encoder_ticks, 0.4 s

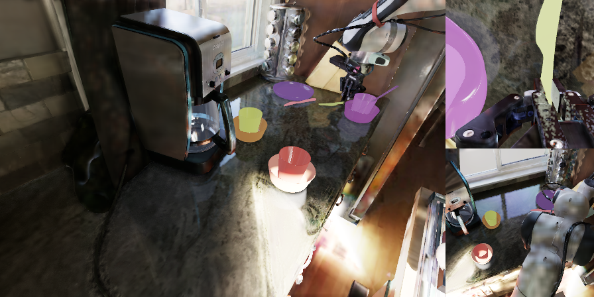R joints -42 35 -7 -97 9 132 73, 455 -500 17, 2 3 -100, 80 -60 0, 15. Camera 263 537 442, 51 -61 -61, -75 -66 2
1566,2442,1972,944,2145,3547,2875,15

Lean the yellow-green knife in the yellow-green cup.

1570,2391,1964,950,2136,3489,2882,0
